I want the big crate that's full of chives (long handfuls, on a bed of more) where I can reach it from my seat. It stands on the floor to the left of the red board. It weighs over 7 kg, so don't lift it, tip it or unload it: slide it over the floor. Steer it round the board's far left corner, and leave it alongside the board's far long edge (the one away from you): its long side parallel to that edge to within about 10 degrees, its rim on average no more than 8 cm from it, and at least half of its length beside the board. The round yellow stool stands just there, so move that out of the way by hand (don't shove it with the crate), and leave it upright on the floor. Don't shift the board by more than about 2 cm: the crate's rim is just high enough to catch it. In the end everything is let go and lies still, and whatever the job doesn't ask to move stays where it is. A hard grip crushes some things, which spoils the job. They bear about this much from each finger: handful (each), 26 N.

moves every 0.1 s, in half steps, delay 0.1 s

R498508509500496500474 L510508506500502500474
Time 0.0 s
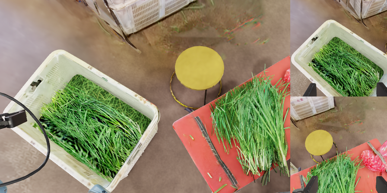C570 R593662321495586550600501508088 L384663300494587549600502509088

R496516517500494500474 L520516514500504500474
R490536535500486498475 L544536529498508500475
R486548546499480496492 L558550540498510500492
R480570566497470497500 L582570555498516500500
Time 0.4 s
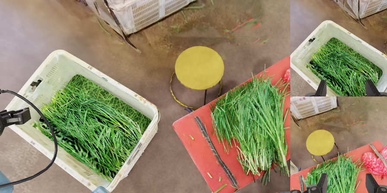C570 R592666325492586550599501514062 L389667303495587548600502506061

R477580579497466497500 L592580563498518500500
R473592590497458495500 L604588569496522501500
R472594593499454494500 L606590570496524501500
R472596595498448492500 L608590570496526501500
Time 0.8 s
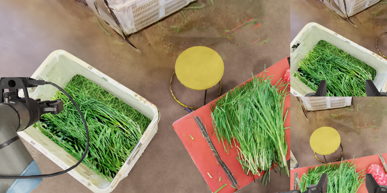C570 R587680340484588546593498536062 L406681315500588548600503494062

R472598595496446493500 L608592570496528501500
R472596595496442493500 L606590570496530501500
R472594595496440493500 L606592570496532501500
R472594595498436492500 L606590570496534501500
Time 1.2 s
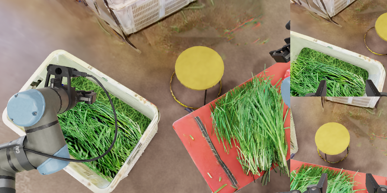C570 R582698357473589536574496567062 L426697328508589545597503475062

R472594595498436492500 L608592570494534501500
R472596595496434493500 L609588572494536501500
R472596595496434493500 L609588572494536501500
R472596595496434493500 L609588572496536501500
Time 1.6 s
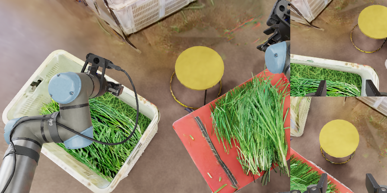C570 R576716374466592521541494591062 L446714341517591539589503455062

R474596594496436493500 L608590570496534501500
R474598594496438493500 L608590570496532501500
R474600592496440493500 L606590570496532501500
R474604586496444493500 L606592570496530501500
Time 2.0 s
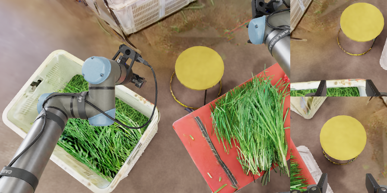C570 R572734392465593504501496600062 L465730354524592532577502436062

R476608581498446492500 L604594571496530501500
R480616572499450494500 L599602566496526501500
R480620566499454494500 L592610561496524501500
R484626557497462495500 L581622551498520500500
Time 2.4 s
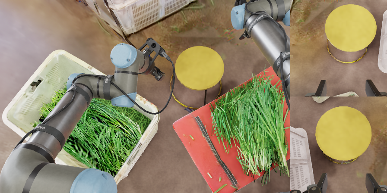C570 R567754406469595492467497595062 L484748366529592525564501423062

R485628551497466495500 L574630547498518500500
R489634540497474497500 L560640538498514500500
R489636531500480498500 L551644534498510500500
R493632522500490500500 L534648523
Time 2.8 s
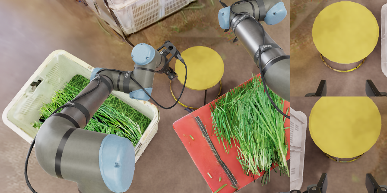C570 R565777415474595485449500586062 L497772375531593521556500417062

R495628515 L526650517
R498608509 L514632507
R499594504 L507614503
R498562502 L502578500
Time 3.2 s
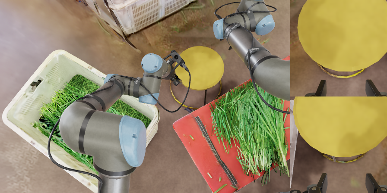C570 R564799418475595484446500584062 L501797378531593520555500416062

R500546500 L502558500
R500520502 L502528500
R500510502 L500514500
hold
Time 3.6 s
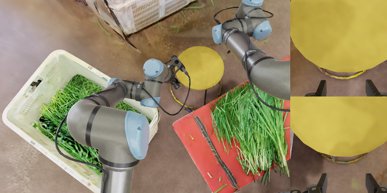C570 R564807418475595484446500584062 L501806377531593520555500416061

hold
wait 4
R495516495 L499514494
R491530488 L495526489
R489552488 L495548489
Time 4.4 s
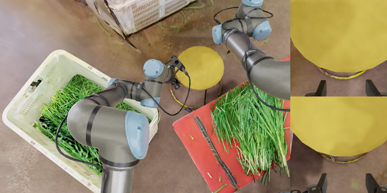C570 R564808418475595484446500584062 L501808377531593520555500416061

R492564492 L497560495
R493572495 L502568502
R491570496 L508566506
R484556493 L514554509
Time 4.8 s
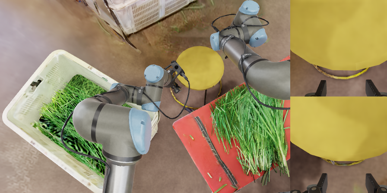C570 R563820416475595484446500584062 L501818376531593520555500416061

R479546490 L519542510
R477522489 L519520510
R480512484 L519510510
R482498486 L516498509
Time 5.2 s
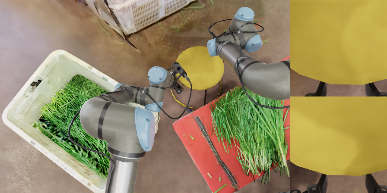C570 R560827414475595484446500584062 L504825378531593520555500416061

R482490492 L516496509
R485486495 L512492506
R487486497 L510492506
R492480500 L505488503
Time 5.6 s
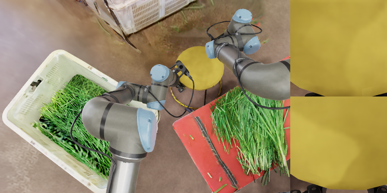C570 R558827412475595484446500584062 L506825380531593520555500416061

R494478501 L503480503
R494468501 L504466501
R494462499 L504458501
R494450499 L505450503
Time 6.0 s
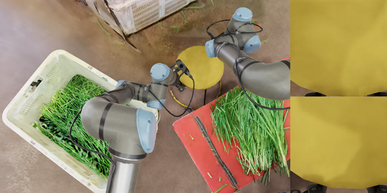C570 R557823412475595484447500585062 L506822380531593520555500416061

R494446499 L505444503
R494450499 L505448505
R494458499 L505456503
R494474499 L505474503
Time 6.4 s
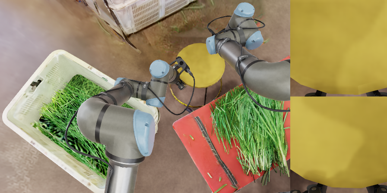C570 R557815412475596484447500585062 L506815380531593520555500416061

R494484499 L505480503
R494494499 L505490503
R494494499 L505490503
R494494499 L505490505
R494494499 L505490505
R494494499 L505490503
R494494501 L505490505
R503494503 L512490509
R512494506 L521490512503502497500
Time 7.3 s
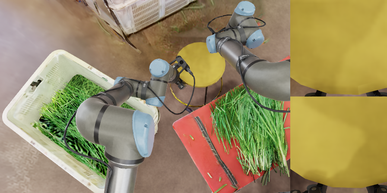C570 R557814412475596484447500585062 L506813380530593520555500416061

R529494512 L539490520503504495500
R540496513 L550492523505504495500
R558498522500502498500 L569492531505504493500
R567500522 L577494534506504492500
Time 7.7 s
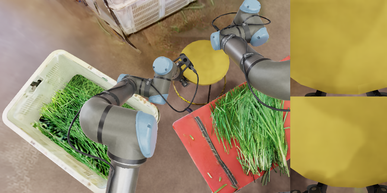C570 R565813415475596484447500585062 L514812383533592521553500415062

R582500528500504500500 L591492541506504490500
R589500529500504500500 L598494541506506490500
R593500530500506500500 L602492544506506488500
R593500530 L602494544508506488500
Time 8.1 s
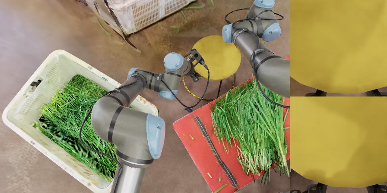C570 R580813420476596485449500586062 L528813390538590522551500414062

R593500530500504500500 L604492544508504488500
R593500530 L602492544508504490500
R589500529500504500500 L598490543506504490500
R582500526500504500500 L591490541506506490500
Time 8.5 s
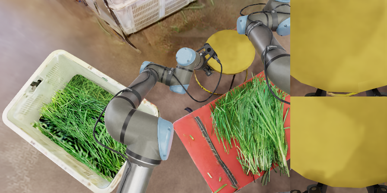C570 R600813427476596486452500588062 L548813398544586525548500412062

R567500522 L577490534504504491500
R555502518 L568492528505504493500
R542504513498502500500 L554494522503502495500
R533506511 L545496518503502495500
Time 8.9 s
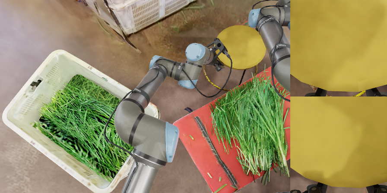C570 R613813431476596487454500589062 L560813404548584525546500411062

R520516506 L532506513
R511528504 L525514509
R502534500 L515522505
R495532497 L509520504
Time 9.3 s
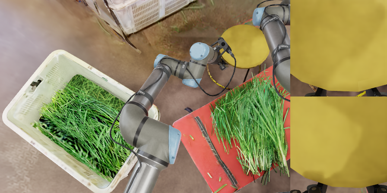C570 R616816432476596487455500589062 L564816405549583525546499411062

R493526497 L505516503
R493522497 L505510503
R498516500 L500502502
R503510505 L496498499
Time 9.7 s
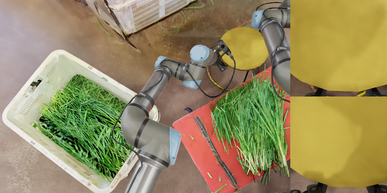C570 R617821432476596487454501589062 L564821405549583525546499411062

R508508506 L491496496
R512508508 L489494498
R509506502 L496494501
R502502502 L498496500
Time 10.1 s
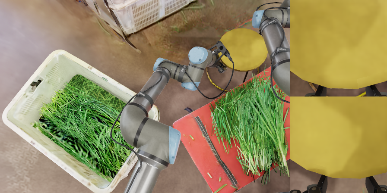C570 R618822433475596487454501589062 L562822404549583525546500411062

L500494502
hold
L500494502
L500494502
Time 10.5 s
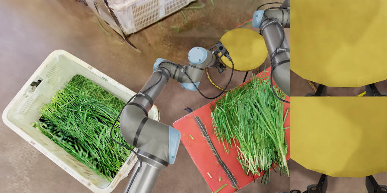C570 R618823433475596487454501589062 L562822404550583525546500411062

L500494502
hold
hold
hold
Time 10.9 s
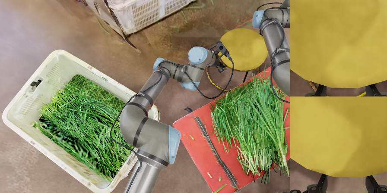C570 R618823433475596487454501589062 L562821404550583526546500411062

R505490505502500500526 L488490494502502500526
R512480508502500500526 L476482487502502500526
R513454505500500500525 L458450479502500500525
R511434504500500500512 L451426474500500500511
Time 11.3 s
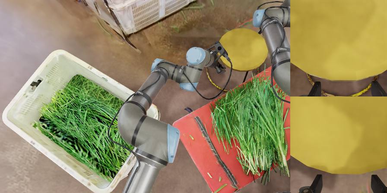C570 R619819434476596487454500589088 L558818402550583526545500411088

R509402504 L435388466
R509386504 L425370460
R511368504 L414352454500504502500
R511360504 L414350454501508504500
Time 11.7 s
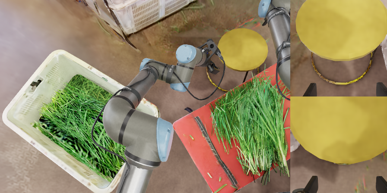C570 R620803435476596487454500589088 L547799396550583525545500411087

R504354501500502500500 L404356450499510506500
R495352495500504500500 L396364448500512508500
R465364479500508498500 L377384446500514508500
R439376467500510498500 L365398447502518510500
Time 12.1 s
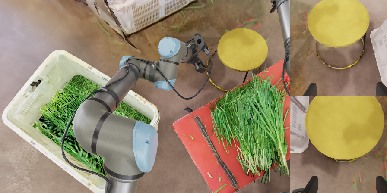C570 R620773434476596488456501590088 L526770386548585522538502407087

R406408450499514496500 L348428444501518512500
R392434442501516496500 L340444444501520512500
R376470434501520494500 L330474447501522514500
R374484434501520494500 L328488449501524514500
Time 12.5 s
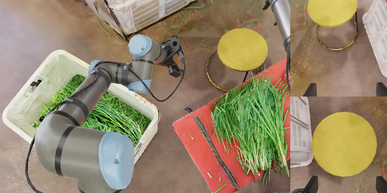C570 R603761425477597489464502593088 L501760377544588517527505404087

R371500431499522494500 L326504449502524516500
R371504431499524494500 L325506452499524515500
R373508430501526494500 L325510452500526516500
R374506432500528492500 L325510452500528516500
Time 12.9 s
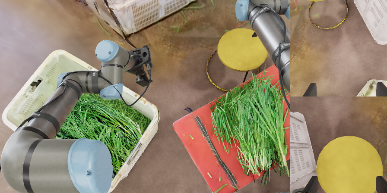C570 R577761411480598493480503598088 L465760366537592510509508401087

R374506432500528492500 L326510449502528518500
R372506433500530492500 L324508450502528516500
R373508430500530492500 L326508449500528516500
R373508430500530492500 L324510450500528516500
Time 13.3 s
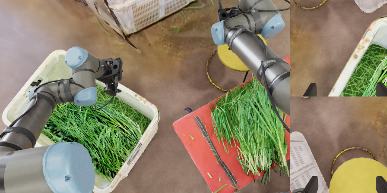C570 R556762400484599496497504600088 L437761358529595506492509401087

R373508430498530492500 L327510451500526516500
R371508431498530492500 L324510450502526516500
R373508430498530492500 L324508450500526516500
R373508430500528492500 L324510450502526516500
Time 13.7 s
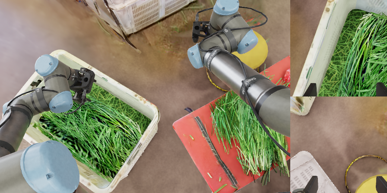C570 R533763387488599498516504599088 L404762349520598502474507404087

R373508430500528492500 L327510451499524515500
R371508431500528492500 L327510451501522514500
R373508430500526492500 L325508452501520512500
R373508430501524494500 L324510450501520512500
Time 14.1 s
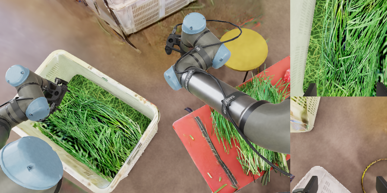C570 R509765374493600499534503594088 L372764341510599501460505409087

R373508430499522494500 L324510450500518510500
R373510430499522494500 L325510452500516510500
R374518432499520494500 L325510452500514508500
R374524432499516494500 L327512451500512508500
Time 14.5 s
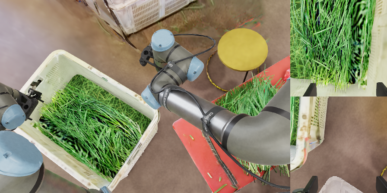C570 R486766361497600500547501588088 L340765331504600500449502414087

R390548439499514496500 L334530454499508506500
R406564448499510496500 L342550456499506504500
R441578466500508498500 L386576469
R461578480 L425590478
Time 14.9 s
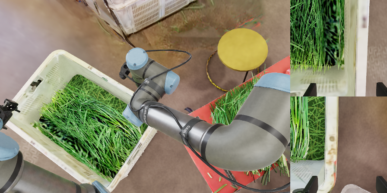C570 R467774351499600500554500584088 L310771323500600500445500417087

R486562493 L469580491
R495548495 L485562495
R500524498 L498530500
R500516498 L500516500
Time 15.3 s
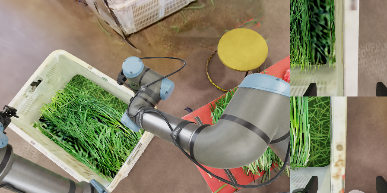C570 R463784349499600500555500583088 L303784321500600500444500417087

R500506498 L500504498
R500506498
R500504500
R500504500
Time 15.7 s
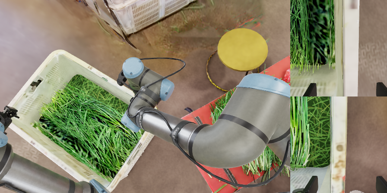C570 R463785349500600500555500583088 L303785321500600500444500417087

hold
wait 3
R498510492 L497510495
R493518487 L493520489
R493538485 L492536483
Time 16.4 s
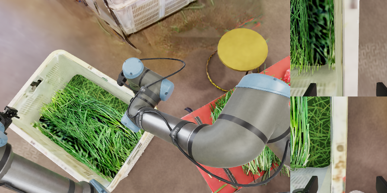C570 R463786348500600500555500583088 L303786321500600500444500417087

R493548489 L494548483
R499552494 L495550489
R502544498 L496546493
R505540503 L497540495
